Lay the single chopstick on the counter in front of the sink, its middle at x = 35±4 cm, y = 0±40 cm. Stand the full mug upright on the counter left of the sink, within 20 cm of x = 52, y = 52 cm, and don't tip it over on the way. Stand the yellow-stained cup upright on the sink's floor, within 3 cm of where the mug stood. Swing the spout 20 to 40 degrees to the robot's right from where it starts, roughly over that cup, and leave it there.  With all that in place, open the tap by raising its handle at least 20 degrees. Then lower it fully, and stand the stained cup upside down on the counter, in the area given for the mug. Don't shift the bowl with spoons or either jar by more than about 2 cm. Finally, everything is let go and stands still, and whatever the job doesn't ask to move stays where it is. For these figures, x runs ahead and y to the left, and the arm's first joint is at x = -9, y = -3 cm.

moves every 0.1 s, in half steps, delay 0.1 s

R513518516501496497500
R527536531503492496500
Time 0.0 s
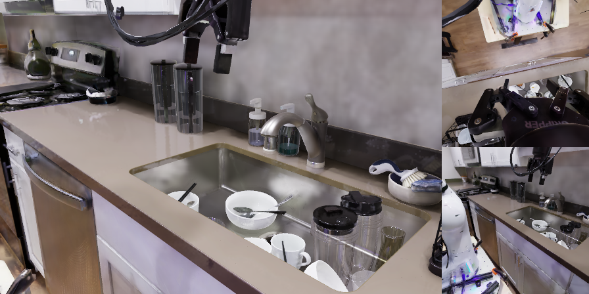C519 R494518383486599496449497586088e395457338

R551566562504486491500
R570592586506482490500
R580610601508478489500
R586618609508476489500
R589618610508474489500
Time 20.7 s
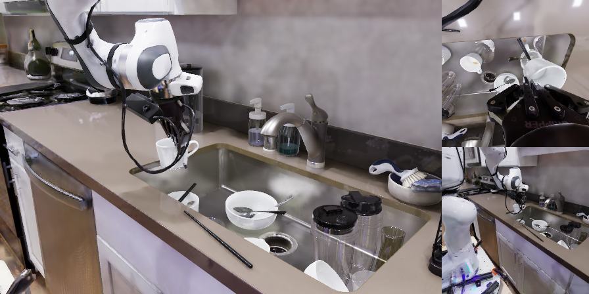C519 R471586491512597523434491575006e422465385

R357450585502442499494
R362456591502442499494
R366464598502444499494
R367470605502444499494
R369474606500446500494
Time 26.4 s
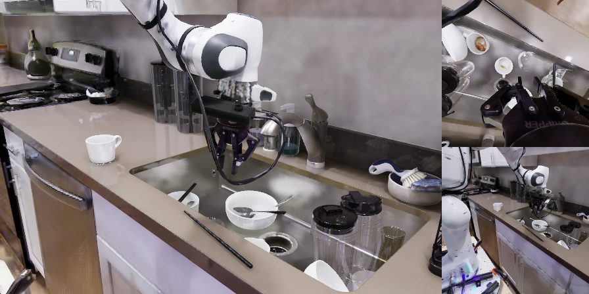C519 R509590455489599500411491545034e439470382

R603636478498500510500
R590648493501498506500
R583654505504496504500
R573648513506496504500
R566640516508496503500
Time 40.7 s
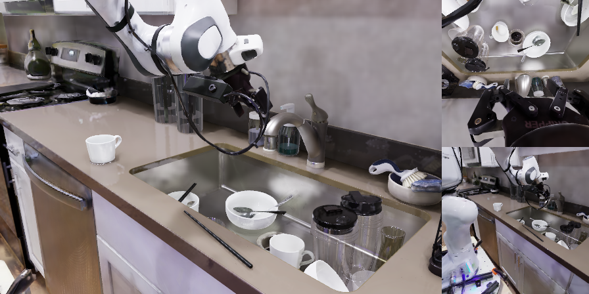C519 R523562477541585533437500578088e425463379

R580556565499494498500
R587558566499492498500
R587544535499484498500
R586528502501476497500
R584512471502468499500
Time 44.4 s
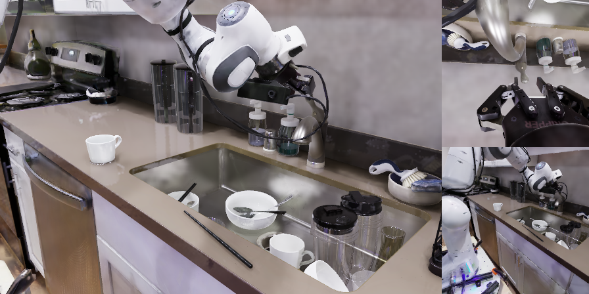C519 R555550500557559558428501569050e444478391

R512486519510510493500
R511486508505506497500
R507490505
R505490502
R504494503
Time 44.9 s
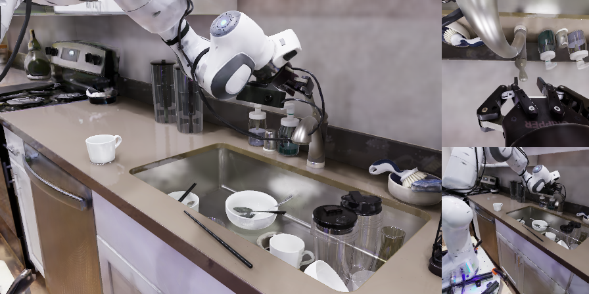C519 R557549503561554558431501572050e443481396

R502496504
R499498503
R497500504
hold
hold
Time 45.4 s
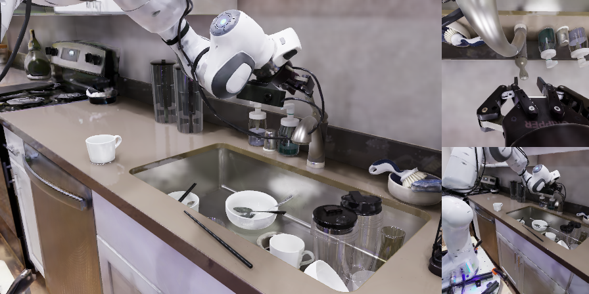C519 R557548503562553558432500573050e443481396

hold
hold
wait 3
R513508507
R527514513
R538522521
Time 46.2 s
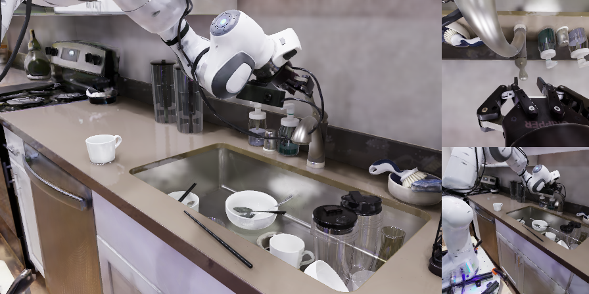C519 R557549504561554558432500573050e444482397

R544528525
R542526526
R537522524
R530514521
R523508515
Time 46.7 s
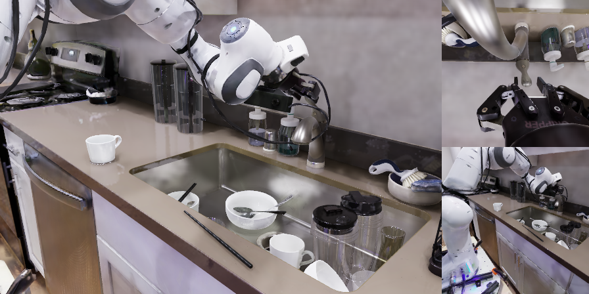C519 R562553507561554557432500573050e447487400

R518504509502500499460
R513500504502500499460
R510498502502500499460
R506498499502500499462
R513490507500500500472
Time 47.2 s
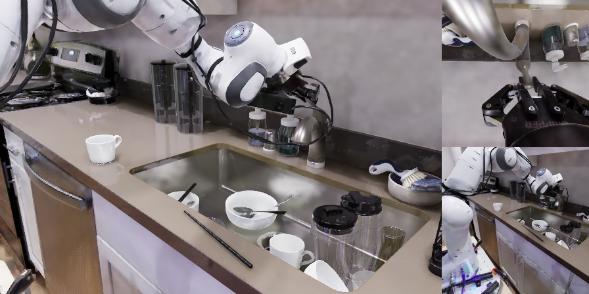C519 R564554509562554558432500573027e448490402

R521482516500500500474
R530476525500500500474
R538472532500502500474
R544470538500502500490
R548472543
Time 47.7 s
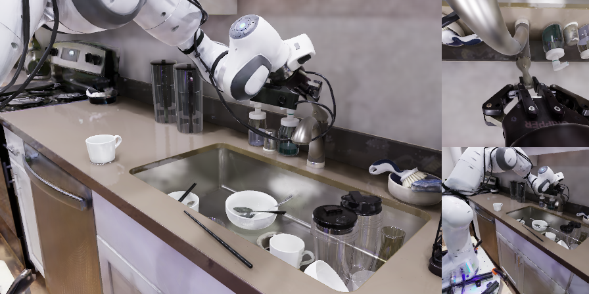C519 R566553510560557557431500573027e448491402

R551474544499502498490
R549478545497500499490
R544484538
R539488534499500498490
R530492525
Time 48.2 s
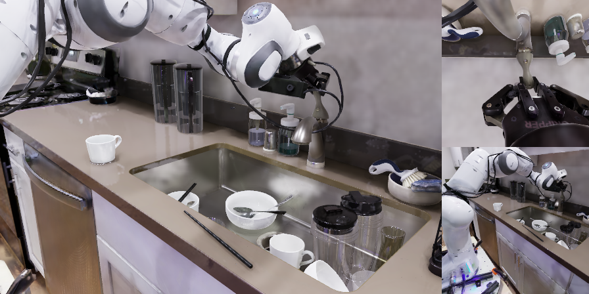C519 R572549516558561555431500573027e450497406

R523494520
R517494516
R514496511
R513496512
R513496512504502496490
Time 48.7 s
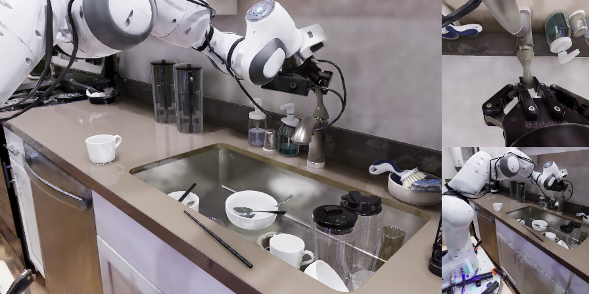C519 R573549517558561554431500573027e451500407

R513496512
R513496512504502496490
R513496512504502496490
R513496512504502496490
R513496512
R513496512504502496490
R513496512
R503500501
R490502489504502498490
R479508479502502499490
R469512469
R458520461
R449526452
R444534445504500498490
R440542443510498493490
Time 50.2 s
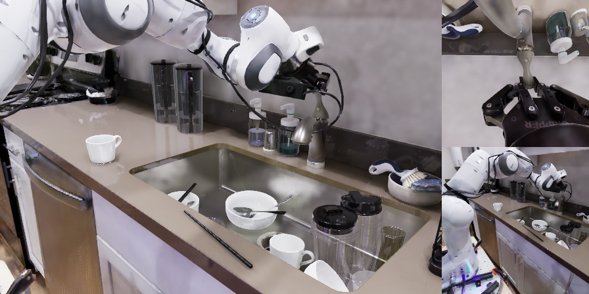C519 R571550515561557555432501574027e450497406

R441542445513498487490
R445544447513498487490
R452544453509498491490
R457540459504498494490
R464536464
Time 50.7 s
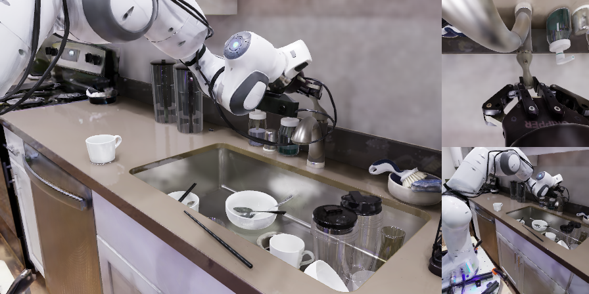C519 R567551511566543561433499574027e452495402

R469534469495498503490
R472532471493498504490
R473530473491498504490
R473530473491498504490
R476528474491498504490
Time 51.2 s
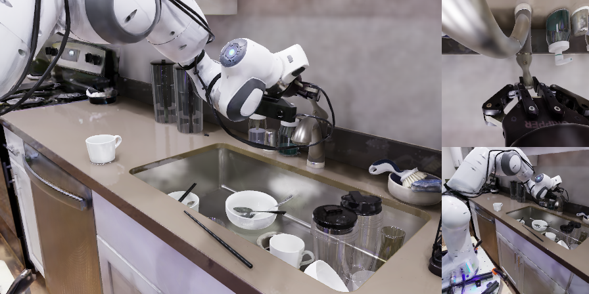C519 R566552510567541562432499574027e453494401

R479526477493498504490
R484522481495500503490
R488518486
R489516487
R489514487
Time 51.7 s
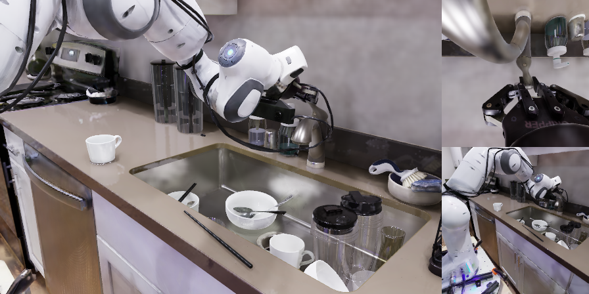C519 R565554509566543562432500573027e453493400

R489514487
R489514487
R489514487
R489514487
R489514487
R489514487
R489514487
R489514487
R489514487496500502524
R489514487496500502524
R493510490497500504524
R498504496497500504516
R496494496496500504507
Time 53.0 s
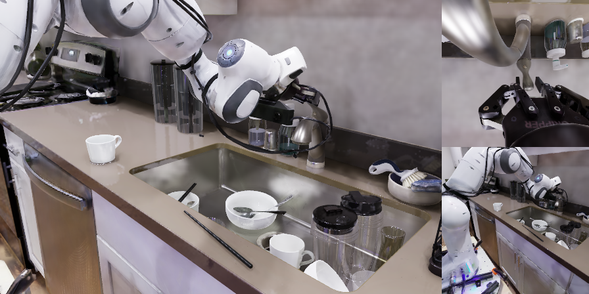C519 R564555507566544561432500573051e452491399

R492490493493500508500
R463484467484500517500
R435476441478502522500
R402468415472502530500
R376460394469504536500
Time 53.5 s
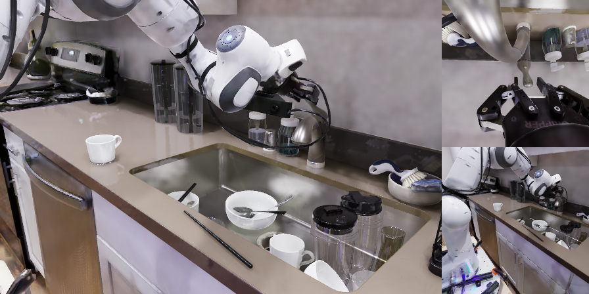C519 R560553503562552558431502573050e447484397

R369476382473516545484
R398488403484518539484
R401506400487528542487
R419540400490548547500
R428562393491568554500
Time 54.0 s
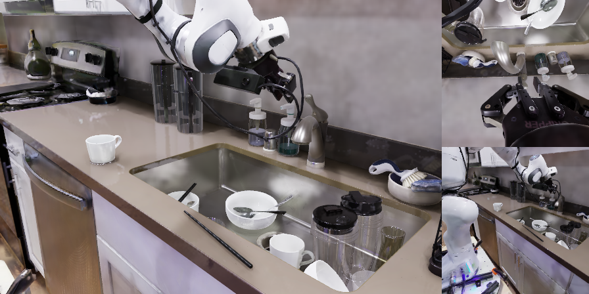C519 R540551482550576541440496580033e426467387

R440574398496584555500
R451578406498592555500
R466582414499594552500
R476582420498596550500
R497596432498594546500
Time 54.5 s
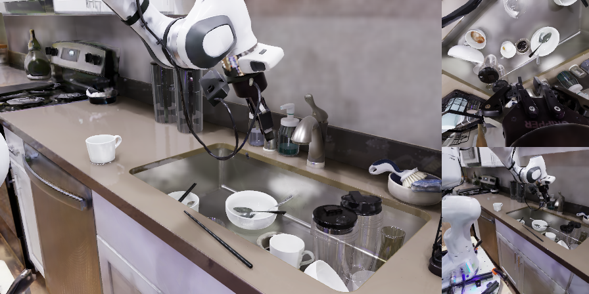C519 R528568461532593517488486598033e421465384

R513612445497592544500
R539630462496582536500
R559642484495572530500
R572654504494558523500
R574662519494548519500
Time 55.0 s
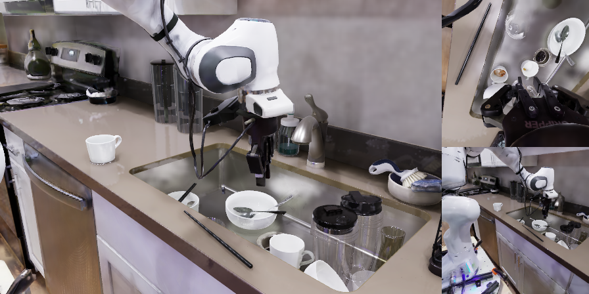C519 R527594445506600505545493589033e428473395

R570662532496536513500
R565658541497526508500
R555640548497516504500
R550624551499510498500
R546596551500506496500
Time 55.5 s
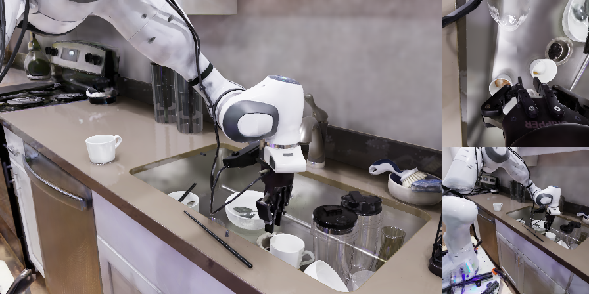C519 R532621444497600502559500581033e440490407

R543576550502504495500
R540552545504504494500
R538536544504504494500
R535522538503502492500
R532512538503502492500
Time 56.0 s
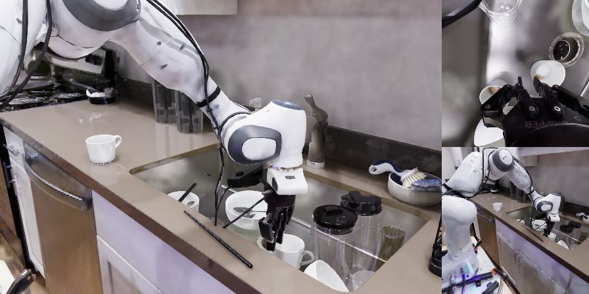C519 R534631446497600501559501581033e444498410

R530508537504502494500
R527508536504502494500
R526508534504502494500
R526508534504502494500
R524508530502502495500
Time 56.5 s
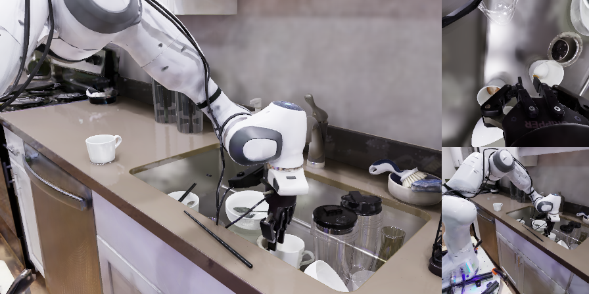C519 R535631447498600502559500581033e445499411

R521506523
R514504515
R508500507
R503496501
R499494498
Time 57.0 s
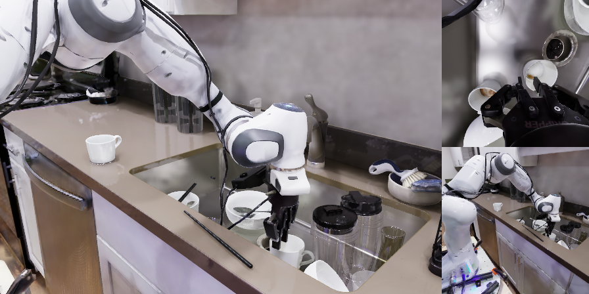C519 R538633450500600502560498580033e446502412

R496494497
R496494497
R495496498
R495496498
R495496498
R495496498
R495496498
R495496498
R491514500
R487534500
R487552502
R492566502
R502566499
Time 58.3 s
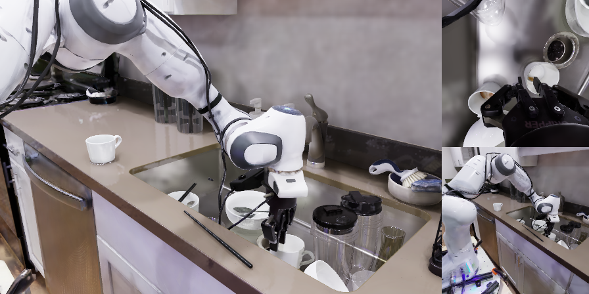C519 R536636451499600503560498580033e446504413

R508564498
R512550501
R516538505
R515528508
R515520508
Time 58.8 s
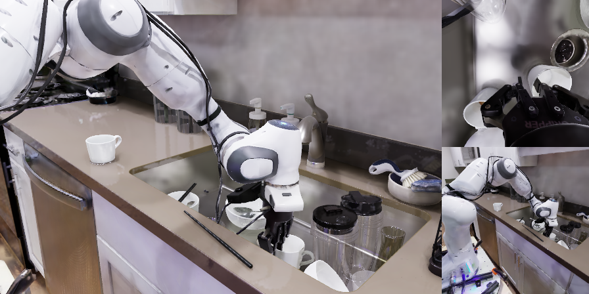C519 R535643450499600502561499579033e447507414

R515518508501498497467
R514518506501498497467
R514518506501498497469
R511520504501498497479
R510518502499498498488
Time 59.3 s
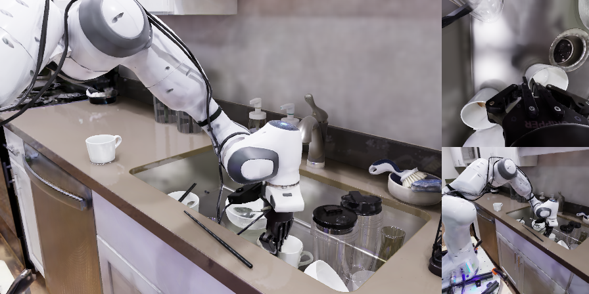C519 R536643451500600503561497579006e448508414

R504520498500498500494
R501520497498498501494
R498520496498498501494
R496518496
R493518495
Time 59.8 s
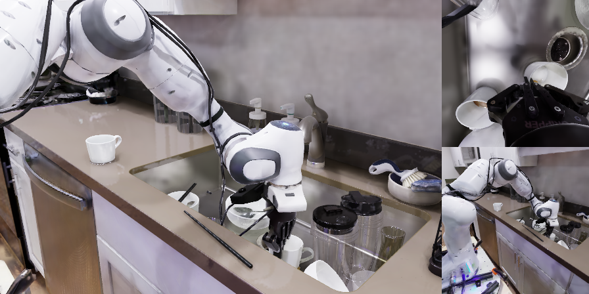C519 R537643451501600504561497580006e448508414

R493518495
R492518493
R492518493
R492518493
R492518493
R487492493
R483464493500498500494
R474426493
R467388492501500497494
R460348491503500496495
R456318488
R448298486504500498495
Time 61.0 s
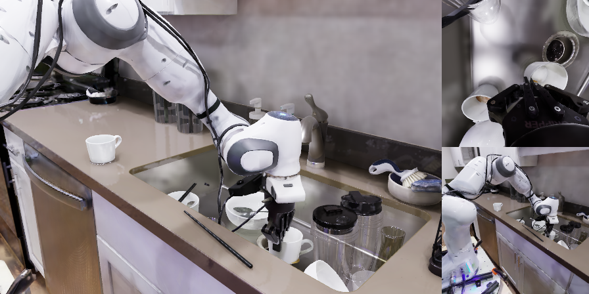C519 R537632453504600505559494580006e444501412

R439288481504502500495
R423292489504504500495
R407300497505508502495
R378332525504510504495
R357362549503514505495
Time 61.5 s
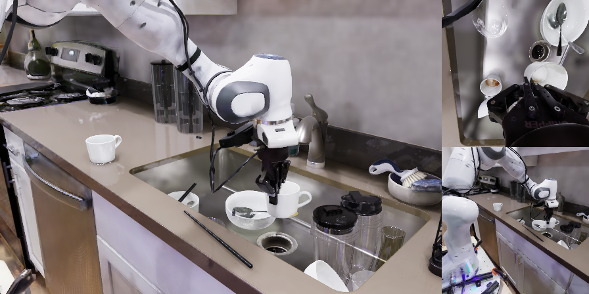C519 R532603456508599507559490580006e433483405

R343400570501516506495
R339428581500516504495
R343446583498518505495
R351452581498518505495
R360452581497520504495
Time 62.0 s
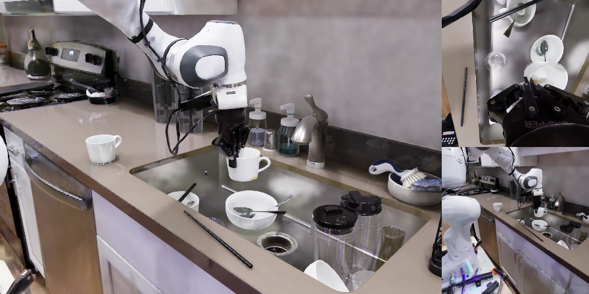C519 R507589475508599508564489576006e420474400

R367448582497520504495
R370446589497520504495
R373446595497520504495
R378452601496520502495
R385460605496518500495
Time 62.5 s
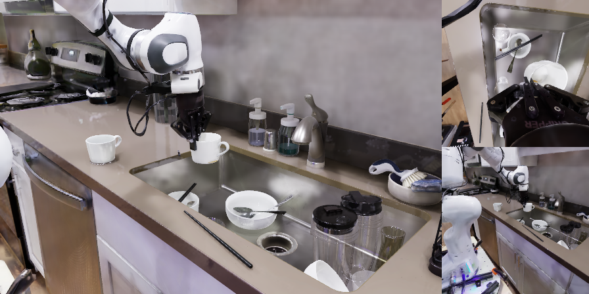C519 R478584498506599508572490569006e410475403

R389470609495518498495
R394476614495518498495
R396480619496518496495
R398480623496518496495
R400480626496518496495
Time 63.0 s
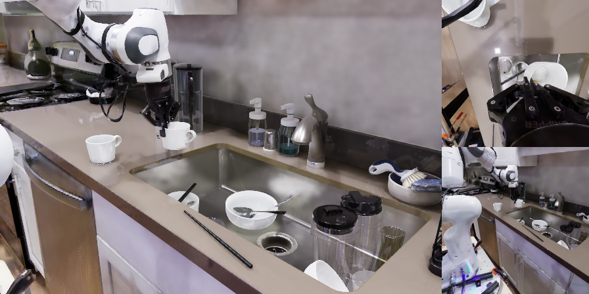C519 R455583520506600507577491563006e404483411

R401478628496518497495
R413482617496518497495
R426488606499516498495
R455510576499514498495
R479530551499510498495
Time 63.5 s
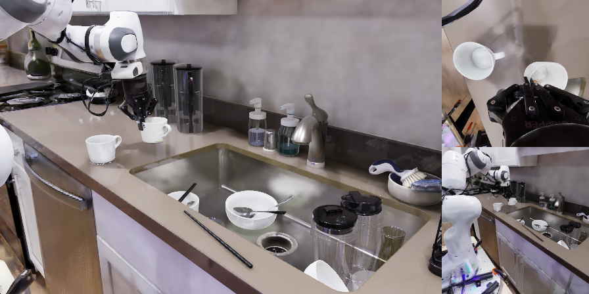C519 R436586540507600506581491558006e401497421

R497532526499508498495
R504526513499508498495
R504508509502508499495
R503494510504506500495
R500494504503506501494
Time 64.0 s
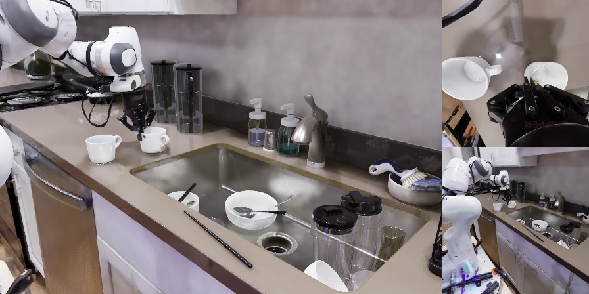C519 R436595543508600504582491557006e401506425

R499500503
R499498503502506499529
R498498501502506499529
R498498501500506500527
R499488503502506499518
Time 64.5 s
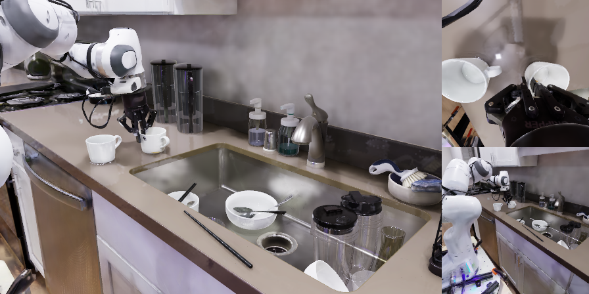C519 R436597543508600504582491557021e402507426

R500478504503506501509
R500472504503504501500
R499474503
R499480498
R496486493
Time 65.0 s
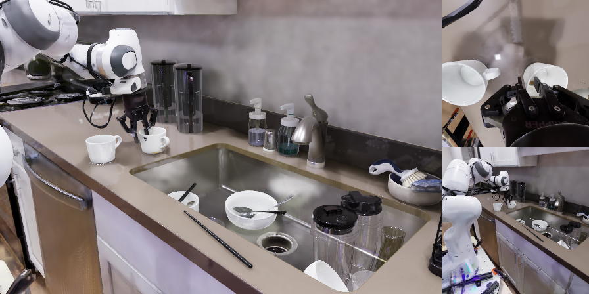C519 R436596544509599506583490555034e402507426

R497492490
R497496490
R498500487
R499502489
R500502491
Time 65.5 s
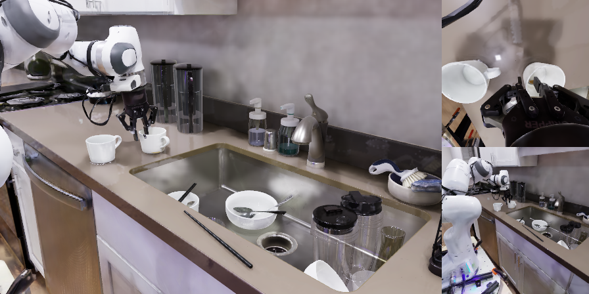C519 R436595544508600506583490555034e402507426

R499502494
R500500496
hold
hold
hold
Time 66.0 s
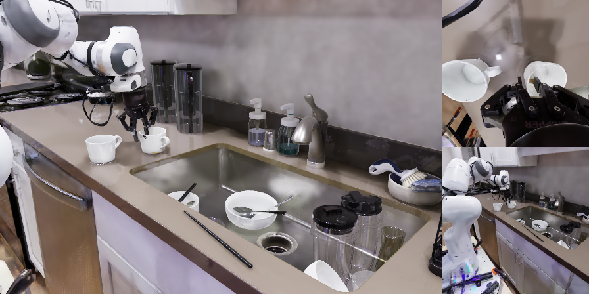C519 R436595543508600505583491555034e402506426

hold
hold
hold
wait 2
R503472501
R503444501
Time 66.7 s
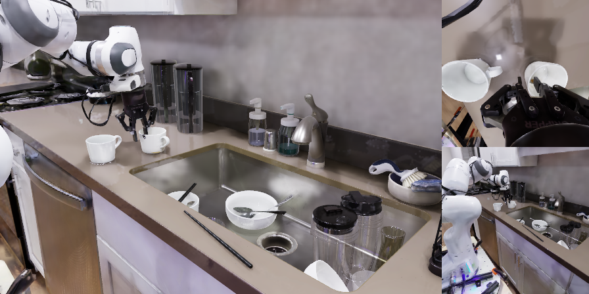C519 R436595543508600505583491555034e402505425

R523416488518498513516
R543396479534494528516
R572418457555492548514
R587450436571490565500
R567478437555492553500
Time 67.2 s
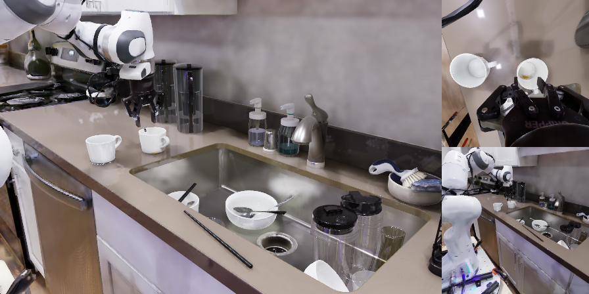C519 R442582543494597522582492557050e406494419

R565494434556492550500
R534496456544496534500
R542496463557494543500
R550510470568494551500
R559522475579494563500
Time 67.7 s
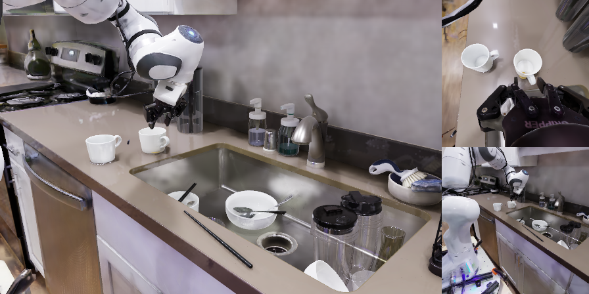C519 R452581533459574553579500561050e424483408

R556544483580494565500
R551560499579494563500
R534570519570496555500
R520576535562498547500
R519564542547500537500
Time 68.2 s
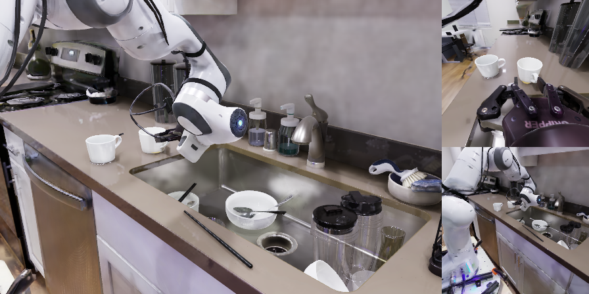C519 R456588526436528571575502567050e442491407

R521550543538500530500
R529532539526502521500
R535520534521504514500
R538512526513506509500
R538508521509506504500
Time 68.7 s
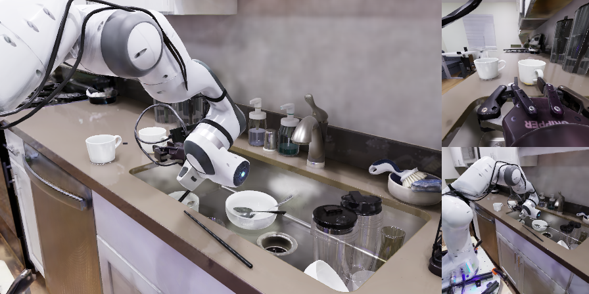C519 R454596530431503573573500569050e452508411

R538506517506506504500
R536506513504506504500
R533508513504506504500
R532512511503506505500
R529512508502504504500
